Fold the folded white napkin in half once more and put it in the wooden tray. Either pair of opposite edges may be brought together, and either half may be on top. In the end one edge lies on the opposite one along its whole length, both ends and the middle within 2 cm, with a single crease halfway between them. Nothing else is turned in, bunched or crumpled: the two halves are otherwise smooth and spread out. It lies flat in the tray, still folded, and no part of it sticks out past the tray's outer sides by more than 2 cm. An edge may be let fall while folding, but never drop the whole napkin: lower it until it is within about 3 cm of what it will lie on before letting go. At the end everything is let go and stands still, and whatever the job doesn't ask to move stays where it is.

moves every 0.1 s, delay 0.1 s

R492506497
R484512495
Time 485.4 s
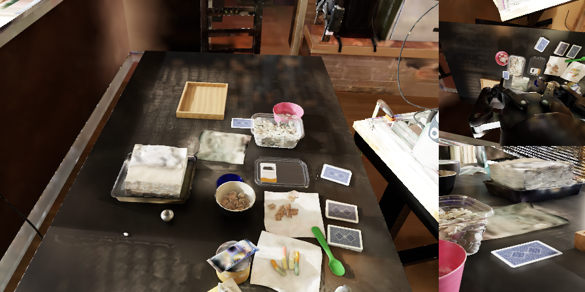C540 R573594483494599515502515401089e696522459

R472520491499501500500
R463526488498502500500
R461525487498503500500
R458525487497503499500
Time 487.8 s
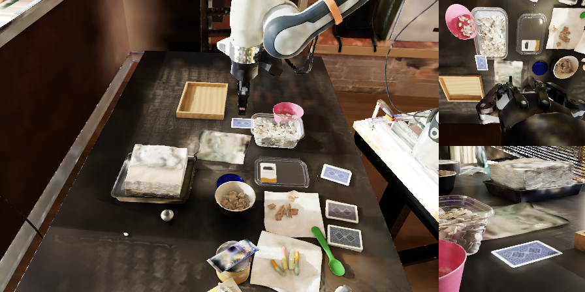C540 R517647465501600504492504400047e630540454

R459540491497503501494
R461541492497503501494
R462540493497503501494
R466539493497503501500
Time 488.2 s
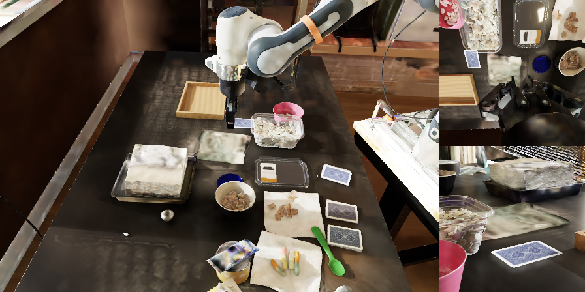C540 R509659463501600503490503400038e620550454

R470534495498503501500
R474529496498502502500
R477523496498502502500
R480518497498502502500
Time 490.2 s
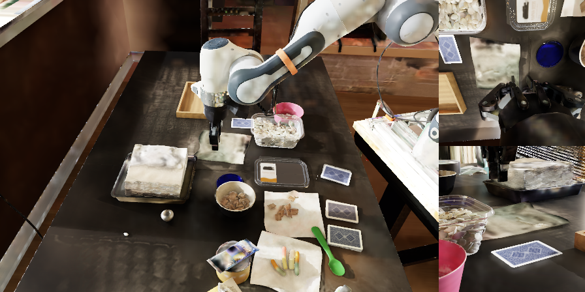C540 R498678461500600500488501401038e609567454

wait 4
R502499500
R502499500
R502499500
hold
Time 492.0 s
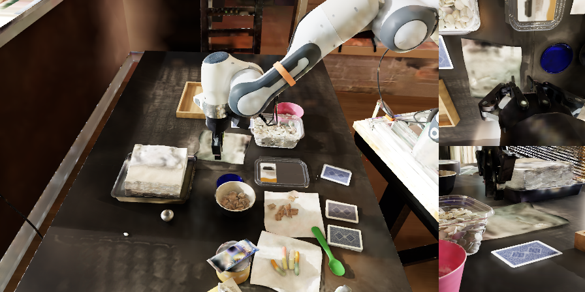C540 R500688460502600500488500401038e607571454

R500512500500497503500
R500511500500497503500
R500511501500497502500
R501510501500498502500
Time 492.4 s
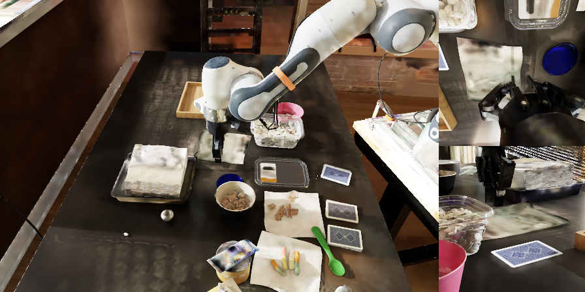C540 R500691460502600500488500401038e606572454

R500511501500498502500
R499511501500498502500
R499509501500498502462
R499507501500498502462
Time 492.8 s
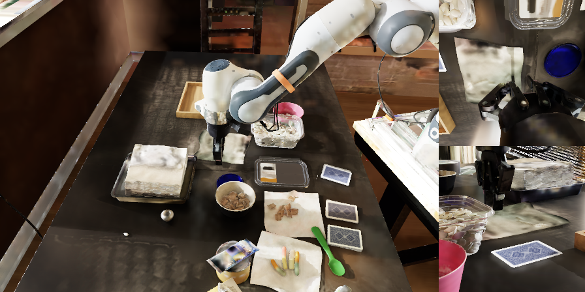C540 R501694460503600500488501401037e606573454

R498505501500498503466
R498504501500498503476
R498503501500498502486
R499504501500498502492
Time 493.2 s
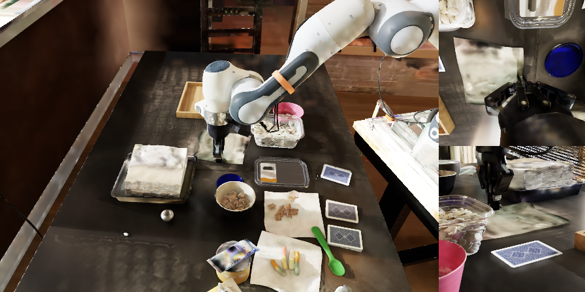C540 R500694460502600500488501401009e606574454

R500504501500498502492
R501503501500498501492
R502503500
R503503500
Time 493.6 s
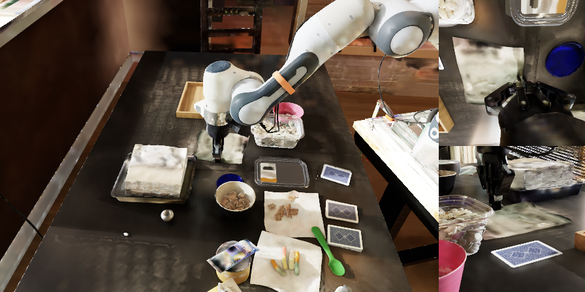C540 R500694460500600501490501400009e606574454

R503503500
R503503500
R503503500
R503503500
R503503500
R503503500
R503503500
R503503500
R503503500
R503503500
R502492502
R500481503
R500470506
R501460509
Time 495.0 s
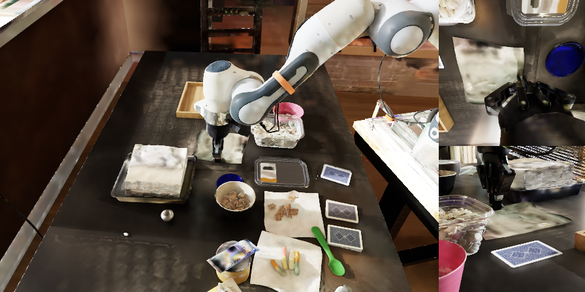C540 R499694460500600501491501400009e606573454

R503454513
R507452516
R509455520
R511458523
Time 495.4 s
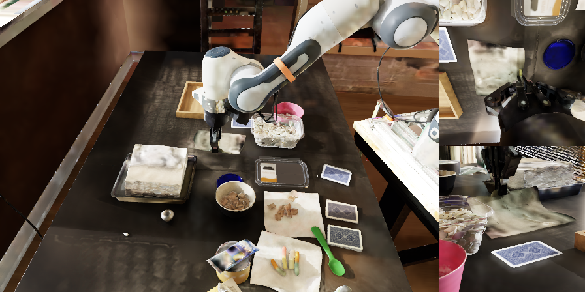C540 R497684463498600500491500400009e608569456

R512462527
R512465529
R512470533
R512474535
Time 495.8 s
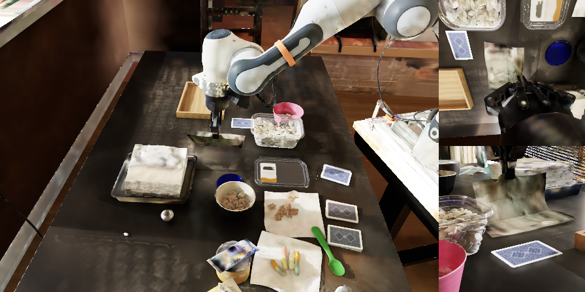C540 R498675471498600500491499400009e610565459

R512482537
R512489538
R511499536
R510506533
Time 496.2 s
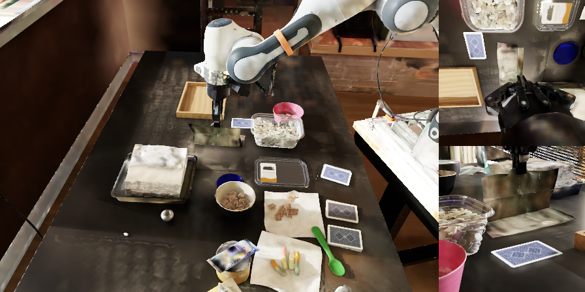C540 R499672481498600500491500400009e611563463

R508515528
R505523524
R502528521
R499529520
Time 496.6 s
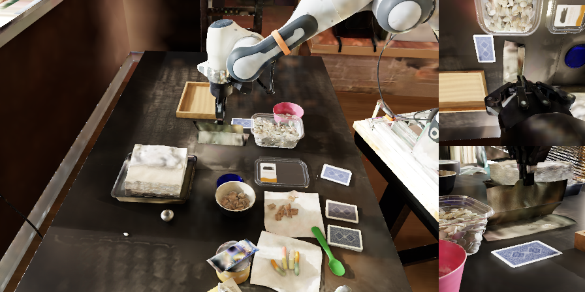C540 R502677490500600500491500400009e611565466

R496520515
R495515516
R493510517
R493509517
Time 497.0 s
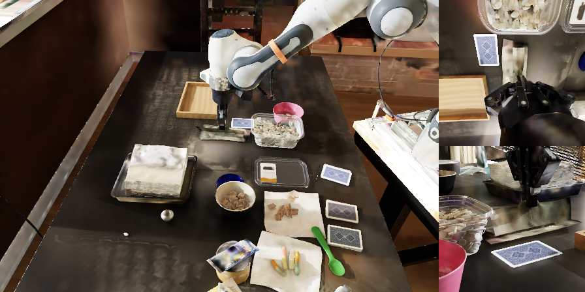C540 R504685494501600500491500400009e609569468

R492507515
R492506513
R492505511
R492504510
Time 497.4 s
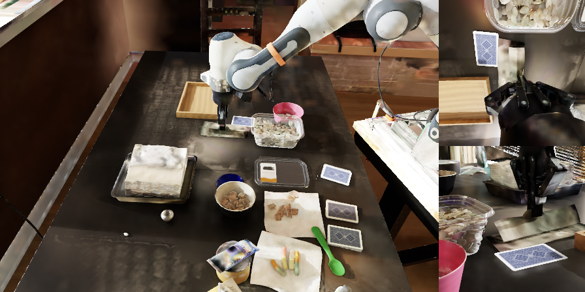C540 R504688498501600500491500400009e608571470

R492504510
R492503510
R492503510
R492502508
